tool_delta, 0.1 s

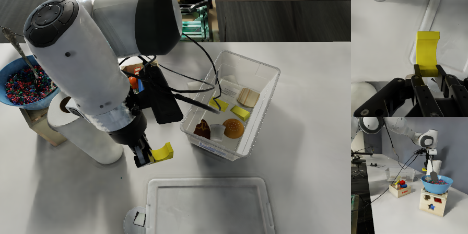R -71 497 171, 20 97 -13, 35 -20 -92, 26. Camera 670, -1 88 48, 100 1 0

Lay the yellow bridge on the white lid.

R496543540498501519474
